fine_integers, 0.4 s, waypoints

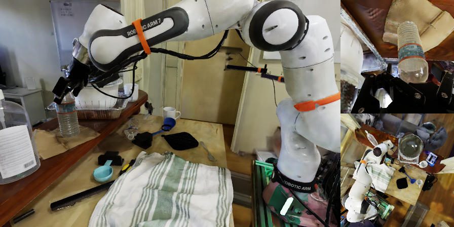R 787 207 301, 54 14 -83, -25 97 0, 88. Camera 226 639 507, 33 -87 -37, -93 -37 5
78742,20705,30111,-3207,25344,976,8801

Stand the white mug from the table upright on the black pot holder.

71980,17279,38937,-3638,25433,835,8840
